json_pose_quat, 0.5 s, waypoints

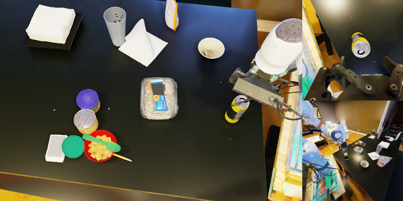R 306 69 199, -1 -6 -100, 99 -13 0, 88. Camera 463 601 1011, 16 -43 -89, -93 -36 1
{"arm": {"position": [0.306, 0.069, 0.199], "rotation": [0.019, 0.752, 0.658, -0.023], "gripper": 0.088}}

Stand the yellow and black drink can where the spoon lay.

{"done": true}
